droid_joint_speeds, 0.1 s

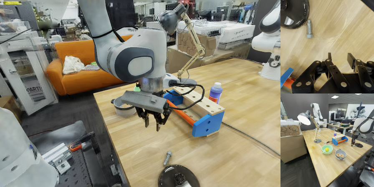R joints -2 12 2 -154 -3 165 -27, 406 -4 74, -1 -1 -100, -47 88 -1, 44. Camera 161 -336 451, 45 75 -49, 84 -53 -5

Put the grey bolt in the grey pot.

[-0.24, 0.13, -0.08, 0.07, 0.01, 0.05, -0.26, 0.49]
